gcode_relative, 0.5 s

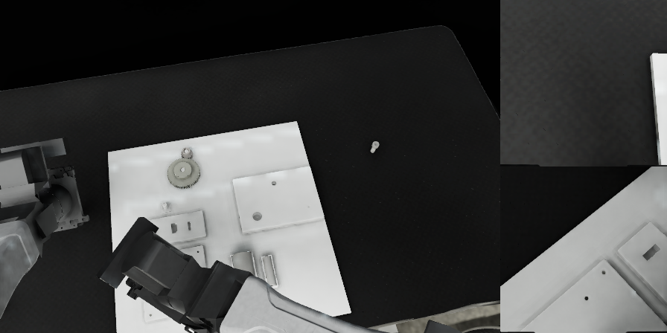R 306 88 51, 40 43 -81, 74 -68 0, 13. L 492 246 18, 59 -1 -81, -1 -100 0, 11. Camera 145 -1 763, 44 -10 -89, -22 -98 0

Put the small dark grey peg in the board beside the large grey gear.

T1 G91 G1 X0.3 Y0.5 Z-1.3 A-0.1 B0.2 C0.2 S0.0
T2 G91 G1 X1.1 Y0.1 Z1.1 A0.0 B0.0 C0.0 S0.0
